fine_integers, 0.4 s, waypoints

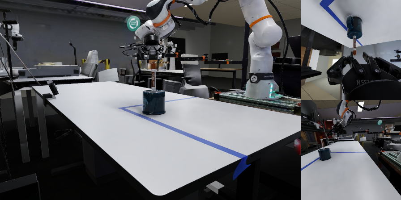R 631 -130 222, 41 72 -56, -87 49 0, 45. Camera 1140 661 218, -52 -83 -19, -85 53 -1
63130,-13025,22154,-11263,19293,5957,4461

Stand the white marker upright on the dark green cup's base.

63177,-13236,22079,-11230,19361,5812,4386
